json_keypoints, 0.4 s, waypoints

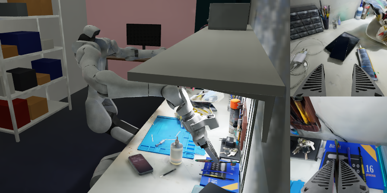R 425 -467 63, 55 -5 -84, -10 -100 0, 11. L 344 458 89, 52 -44 -73, -65 -76 0, 91. Base. Camera 224 -1440 709, -12 93 -34, 99 12 0
{"right": {"points": [359.3, -460.5, 162.9, 426.5, -451.3, 62.7, 423.5, -482.0, 62.6]}, "left": {"points": [281.5, 511.5, 176.5, 307.5, 416.4, 88.5, 379.7, 500.3, 88.8]}, "base": [0.0, 0.0, 0.000]}

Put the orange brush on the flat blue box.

{"right": {"points": [361.2, -459.4, 150.3, 428.1, -455.7, 50.2, 425.9, -475.6, 50.0]}, "left": {"points": [281.7, 511.5, 176.5, 307.3, 416.1, 88.4, 380.0, 500.6, 88.6]}}
